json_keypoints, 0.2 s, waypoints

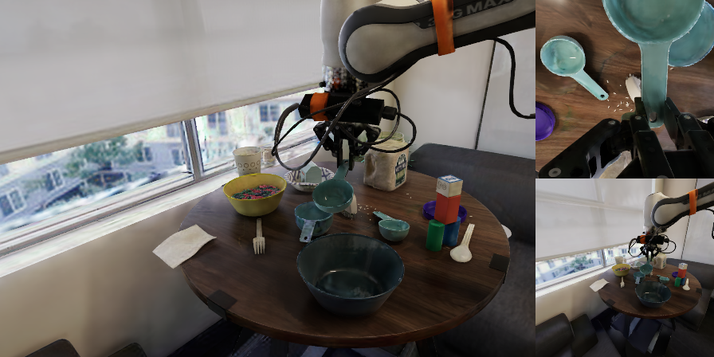R 669 43 168, 11 -17 -98, 95 31 5, 22. Camera 292 604 423, 69 -61 -39, -69 -72 -9
{"arm": {"points": [655.7, 63.4, 285.3, 649.1, 36.6, 166.7, 688.9, 49.4, 168.9]}}

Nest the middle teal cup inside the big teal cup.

{"arm": {"points": [705.5, 48.5, 271.7, 713.0, 26.9, 153.5, 731.6, 35.1, 154.9]}}
